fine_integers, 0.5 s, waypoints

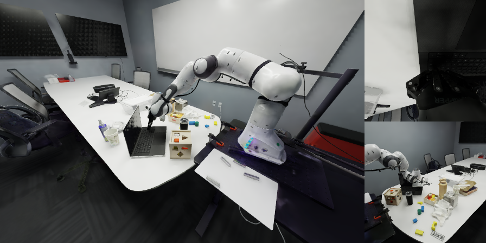R 735 214 29, 25 28 -93, -72 69 1, 0. Camera 1 611 610, 55 -64 -54, -75 -66 3
73540,21443,2870,-10892,25613,2228,4

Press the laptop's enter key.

73526,21804,6822,-10883,25530,2188,0
